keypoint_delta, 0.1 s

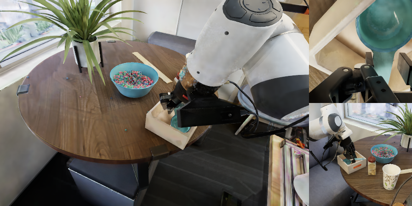R 102 350 370, -8 92 38, -98 -1 -18, 36. Camera 399, 7 66 75, 99 -10 0

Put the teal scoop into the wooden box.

R495495500495500500503500501
